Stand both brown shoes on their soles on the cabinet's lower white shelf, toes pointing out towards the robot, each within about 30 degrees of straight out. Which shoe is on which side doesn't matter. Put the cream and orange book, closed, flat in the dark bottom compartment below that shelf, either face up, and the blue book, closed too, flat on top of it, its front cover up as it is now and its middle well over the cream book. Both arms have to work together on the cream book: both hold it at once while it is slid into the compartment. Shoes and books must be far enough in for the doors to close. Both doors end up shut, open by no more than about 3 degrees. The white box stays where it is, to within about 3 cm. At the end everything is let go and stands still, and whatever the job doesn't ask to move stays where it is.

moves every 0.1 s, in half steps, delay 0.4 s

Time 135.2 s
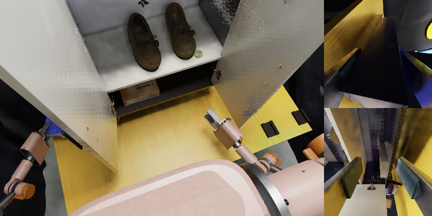C566 R553729348439500579500600499050e657687248 L375755344522523595506403522042e351685210

L501466454518500491464
L502480429508502494464e493492440
L505488413502504494490
L508494403502504494490
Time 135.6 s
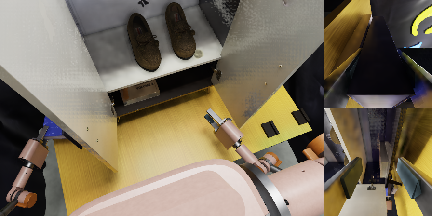C566 R553729348439500579500600499050e657687248 L375752339523509597506400508037e352686208

L523488409502504494490
L537492411502506494490
L563494422503508492490
L579496432502508494490
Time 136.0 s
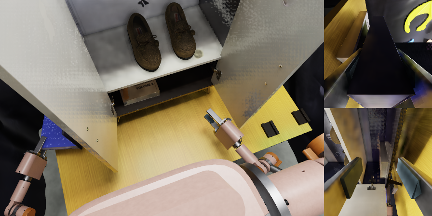C566 R553729348439500579500600499050e657687248 L377750322525504597504400503037e351684197

L593500439502506494490
L598500445503504492490
L597500441501504492490
L595500436501504492490
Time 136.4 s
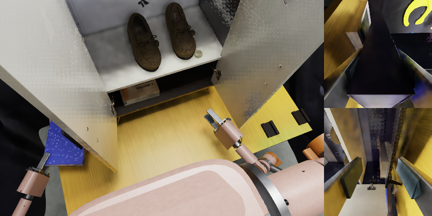C566 R553729348439500579500600499050e657687248 L389751306531504595505400503037e351682187

L590500432500502494490
L588500431502502494490
L593496439503500492490
L599494448501500492490e563522448
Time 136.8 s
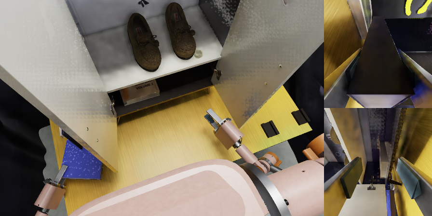C566 R553729348439500579500600499050e657687248 L406753295534504594505400502037e356685180

L605490467501500492490e574526452
L610486483502498494490
L611484505502496494490
L612482518501496492490
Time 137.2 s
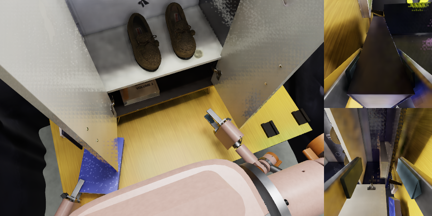C566 R553729348439500579500600499050e657687248 L428755279537504593505400502037e366688171

L610480526501498492490
L608478529503498492490
L598464536502498494490
L589452544500496494490e593518488
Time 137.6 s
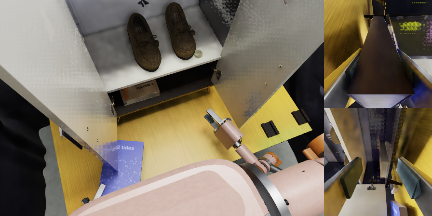C566 R553729348439500579500600499050e657687248 L450754278536504593505400502037e382694165

L567434551501494492490e589508482
L549424555503494492490
L539420558502494494490
L534420561502494494490
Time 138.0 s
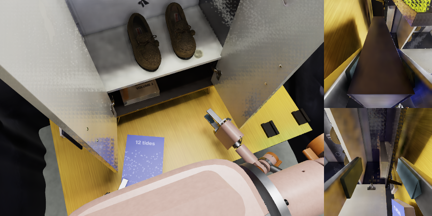C566 R553729348439500579500600499050e657687248 L472750284537504593505400503037e398699164

L533420562501496492490
L530422566501496492490
L514436575502494494490
L498450586502490494490
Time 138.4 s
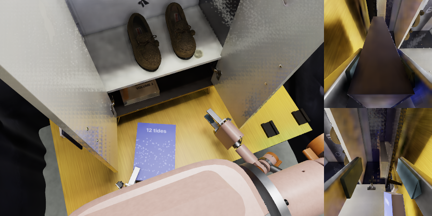C566 R553729348439500579500600499050e657687248 L483737294535504594505400502037e414701162

L478470592502482494490
L468484593500478494490
L463492593500476494490
L465492594502476494490
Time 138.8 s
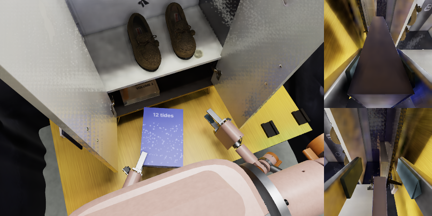C566 R553729348439500579500600499050e657687248 L488727306534503594505400502037e428701165

L468492593502474494490
L471492589502474494490
L472490588502478494490e486528588
L474490586501480490490
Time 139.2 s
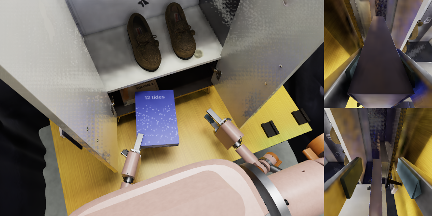C566 R553729348439500579500600499050e657687248 L482725326519503598504400502037e443702176

L477490585503482492490
L478490581502482494490
L479492578501482496490e457516612
L481494574502480494490e455508618
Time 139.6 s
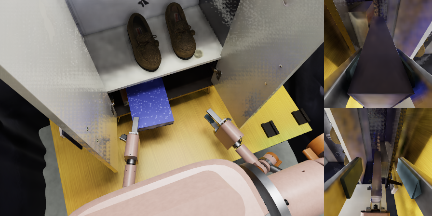C566 R553729348439500579500600499050e657687248 L477725343504502600504400502037e446705193

L486502552503486497490
L489512530503494499490
L493518514e469500540
L493520508e463502538
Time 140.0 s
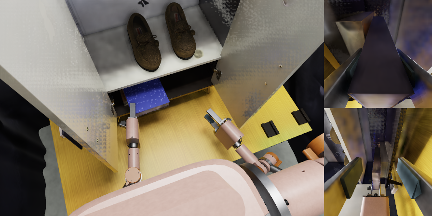C566 R553729348439500579500600499050e657687248 L473725358491503600502400503037e440708211

L494510506
L495502502
L496500501
L496500501
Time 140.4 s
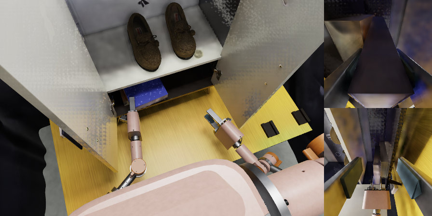C566 R553729348439500579500600499050e657687248 L473727362488501599501400501037e436708222

L495500502
L496500501
hold
hold
R479500499 L497500501500500500530
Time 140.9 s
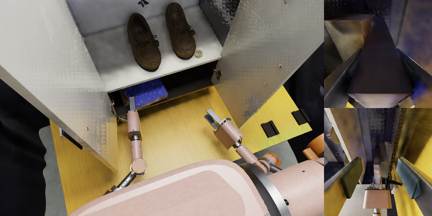C566 R553729348439500579500600499050e657687248 L473727363488500599501400500037e434708224

R460500499 L497500501500500500530
R432500502498498499488 L507498486501506498523
R410498503499498497488 L515498469501512498500e461510478
R400496501498498499487 L524498443501522498500e437516457
R398496500498498499491 L533498425501530498500
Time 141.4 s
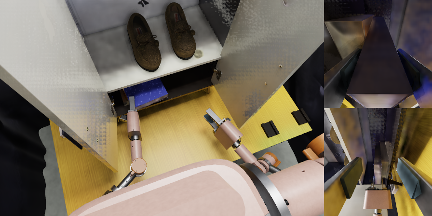C566 R550729348440500580499600499050e653690247 L473727363488500599502400501066e432709223

R397496502498498499488 L535500411499532497500
R396496502496498499491 L534500404499530497500
R396496502496498499488 L530504390499522497493e470500398
R396496502498498499490 L526508378498514499493e493494381
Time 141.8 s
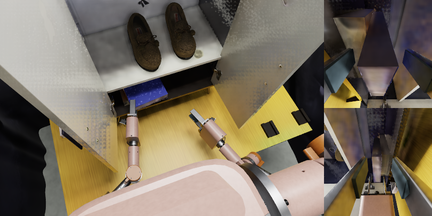C566 R531728348438502579501600498032e640697246 L476727353502500600501400500067e424711216

R397498502498498499490 L523510368498510499491
R397498502498498499493 L518508369501508498493
R406496508498498499490 L505508370501510498485e469476396
R416496511498498499492 L492508372500512500487e461468393
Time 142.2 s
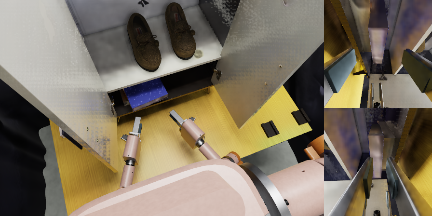C566 R510728348437505577503600496016e623704244 L483727332518501598500400501062e414711199

R444498527 L471510388499512502481
R467498539 L459510405500512500485
R484498541 L451506422500512500480e429464443
R487500536 L448506431499512502484e437460444
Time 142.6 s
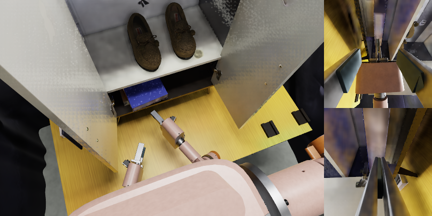C566 R491728349436506576504600495000e607708246 L484729306524500597498400501045e407707180

R486500535 L432510434499514504484
R483500536 L418510437499518504488
R479500541 L396510453498520506490e367434498
R476498545 L382510467498522506494e365424510
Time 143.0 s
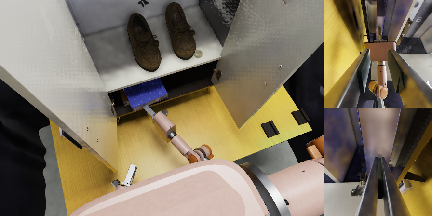C566 R486728356435506576505600496000e600709251 L475730289532500595498400501019e391700169

R477498541 L388508499499522508500
R480498538 L401506523497522508500
R504498508 L437500559498520506500e437470554
R525496477 L468500580498518506500e471496553
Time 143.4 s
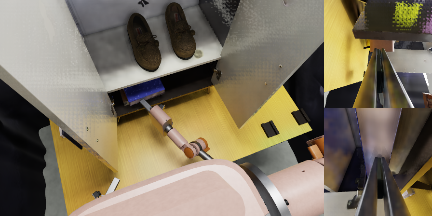C566 R482728364435506576505600496000e596710257 L455732279544502590499400503000e369689169

R553498444 L492498590498514506500
R574498426502498501500 L504498592498514506500
R597504424503496503500 L509496571499512504500
R609508426505496504500 L509496552499508504500e505514535
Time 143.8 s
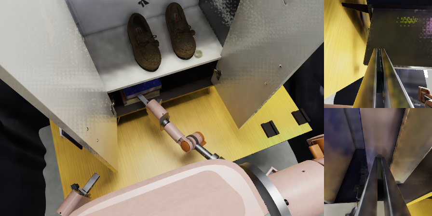C566 R482727366436506576504600495000e597710259 L442732289556505582502400505000e353681179

R617510431506494502500 L505498527e513514507
R620510434506492502500 L501498509
R623512439506492502500
R624512444504490499500
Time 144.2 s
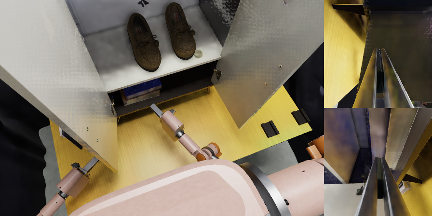C566 R500727352434503575502600498000e616707251 L442732304563508578505400507000e351683189

R626510449503488499500
R627510451503486499500 Le511508487
R629510452501486496500 Le514508484
R629510452500486494500
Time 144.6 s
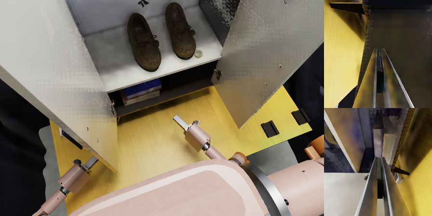C566 R525729340430498572499600501000e643697251 L443731305563508577505400507000e353685190

R628508449499486496500
R627508447498486495500
R630510456498486493500
R633508466498484493500
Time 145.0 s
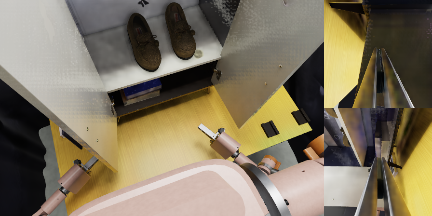C566 R550730331424498565499600501000e666680255 L443731305563509577505400507000e354685188

R633506496498482493500 Le510506489
R631506518498480493500 Le513508488
R618506545500480494500
R603504562501482492500
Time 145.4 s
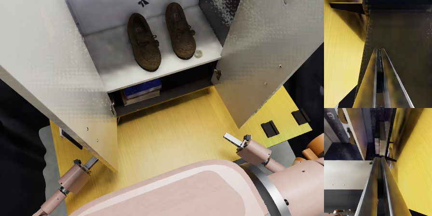C566 R576730322418500557501600500000e680663261 L443731305563509577505400507000e354686188

R553500578500486494500
R511500591500488494500
R475496591501490496500
R457496587501492496500
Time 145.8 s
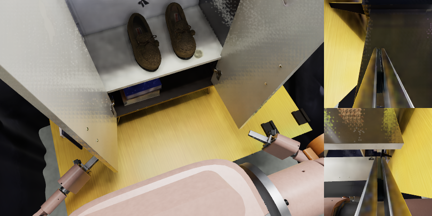C566 R597731327412504547504600498000e685653269 L443731305563508577505400507000e355686187

R460498566503492499500
R470498549503494499500
R485500524
R495498509 Le509504493
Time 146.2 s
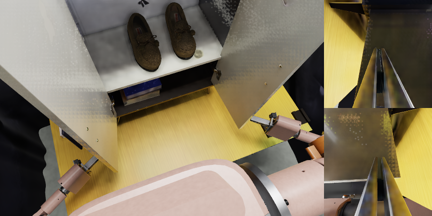C566 R598731346408508539507600496000e684654278 L443731305563508577505400507000e355686186

Le508504494
hold
hold
hold
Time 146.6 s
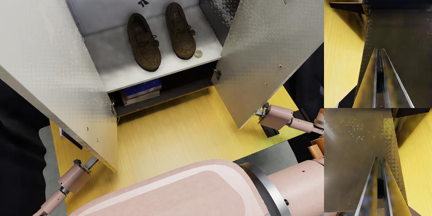C566 R594730353407508536508600498000e683657282 L443731305563509577505400507000e355686186

hold
R487502495 L515500501
R473504493 L531500502
R467502491 L535500502
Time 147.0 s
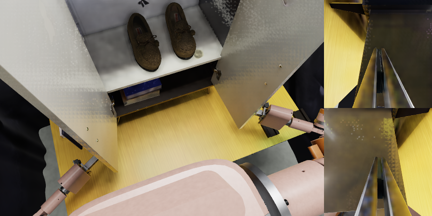C566 R594731353407508536508600498000e683658282 L443731305563509577505400507000e357687185

R470500489 L533498503
R470500489500504500500 L533498503
R468498489 L533498503
R458496487499506502500 L540498508500496500500
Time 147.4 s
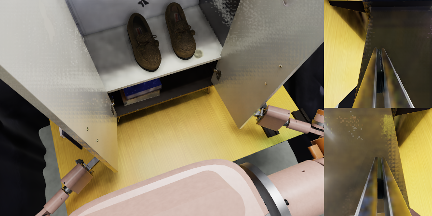C566 R590731352407508536508600497000e682658281 L447732306563509577506400507000e359689185

R449496489499508502500 L547498510e564534482
R435496492499510502500 L559496519501494498500
R425494495499512502500 L567494528503492499500
R415492502499514502500 L573494540501490498500
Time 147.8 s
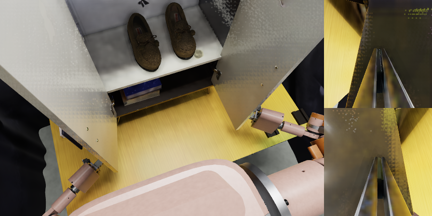C566 R583732349408509539509600497000e682660280 L453732307562510578506400507000e367694184

R410492509499514502500 L576494550499492497500
R408492521499516502500 L572492561499492497500
R409492530499516502500 L567490568501490498500
R414490540499516502500 L556492575501490498500
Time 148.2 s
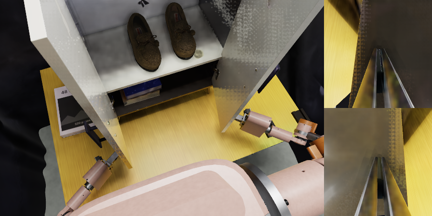C566 R569732348412509547508600496000e678666277 L467732311558509581506400507000e384702182

R420490548499516502500 L548492580501490498500
R433490553499516504500 L537492587500490500500
R443490554501514504500 L528490590500488500500
R455492550501512503500 L515490586501490498500
